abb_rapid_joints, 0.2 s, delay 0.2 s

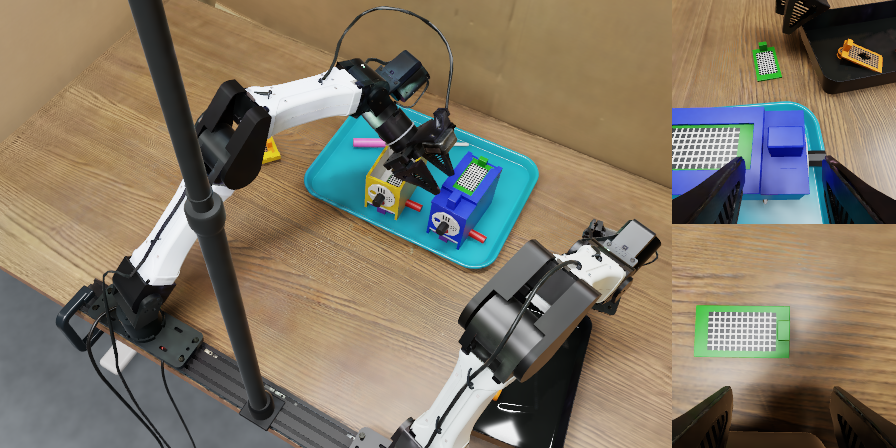R joints -19 109 68 -25 -13 -22, 421 -352 64, 46 8 -88, 13 -99 -2, 53. L joints -22 136 118 -49 51 60, 447 -71 151, -7 -82 -57, -100 8 0, 45. Camera -259 -285 1067, 48 29 -83, 51 -86 -1
T_ROB_R: MoveAbsJ [-18.5,109.3,67.7,-25.0,-13.0,-22.3], vmax, fine, tool0;
T_ROB_R: g_MoveTo 53.0;
T_ROB_L: MoveAbsJ [-21.8,136.1,118.5,-48.9,51.0,59.6], vmax, fine, tool0;
T_ROB_L: g_MoveTo 45.3;

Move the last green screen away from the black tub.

T_ROB_R: MoveAbsJ [-17.1,110.2,69.3,-23.1,-11.8,-20.5], vmax, fine, tool0;
T_ROB_R: g_MoveTo 52.0;
T_ROB_L: g_MoveTo 45.5;
